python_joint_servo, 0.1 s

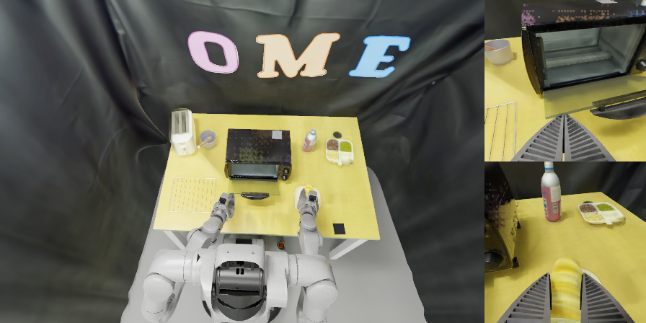R joints -102 -4 8 -130 17 -45 -16, 471 -344 88, 77 -21 -60, -26 -97 0, 45. L joints 101 18 20 -142 -19 54 21, 425 67 118, 75 -21 -63, -26 -96 0, 0. Camera -118 -12 1451, 49 2 -87, 3 -100 -1
right.servo_j([-1.773, -0.070, 0.132, -2.273, 0.292, -0.783, -0.276])
right.gripper.move(0.045)
left.servo_j([1.754, 0.313, 0.347, -2.472, -0.327, 0.948, 0.372])
left.gripper.move(0.000)

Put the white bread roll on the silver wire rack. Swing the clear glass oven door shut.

right.gripper.move(0.039)
left.servo_j([1.621, 0.266, 0.317, -2.492, -0.363, 1.069, 0.367])
